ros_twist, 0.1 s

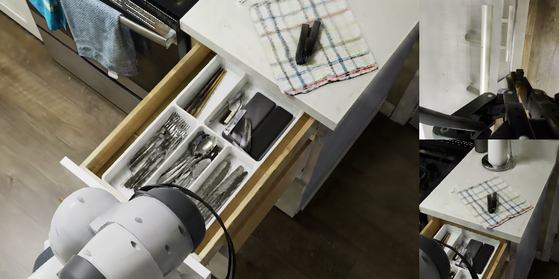R 352 202 -144, 50 -37 -78, -58 52 -62, 13. Camera -57 0 1296, 43 -4 -90, -9 -100 0

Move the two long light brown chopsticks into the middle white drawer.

twist: {linear: {x: -0.007, y: -0.007, z: -0.022}, angular: {x: 0.00, y: 0.00, z: 0.00}}
gripper: {position: 0.000}
